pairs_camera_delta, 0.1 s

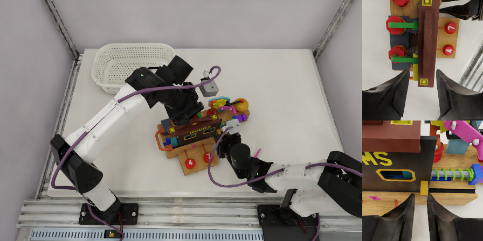R 135 58 964, -34 -66 67, 94 -30 17, 20. L 13 -14 832, 51 24 83, 36 82 -45, 41. Camera 958, -1 -50 -86

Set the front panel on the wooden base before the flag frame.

R: position x=-15 y=-3 z=-4 rotation rx=+0.2 ry=-0.1 rz=+0.5 grip=-1 | L: position x=+0 y=+0 z=+0 grip=+1
